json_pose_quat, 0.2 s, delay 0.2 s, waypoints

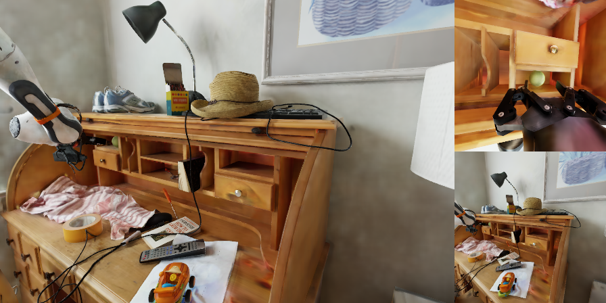R 684 447 285, 90 32 -30, -34 94 -2, 76. Camera 236 -662 454, 77 61 -20, 62 -78 0
{"arm": {"position": [0.684, 0.447, 0.285], "rotation": [0.586, -0.146, 0.792, 0.094], "gripper": 0.076}}

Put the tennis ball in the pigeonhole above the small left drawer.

{"arm": {"position": [0.681, 0.444, 0.288], "rotation": [0.586, -0.136, 0.793, 0.097]}}
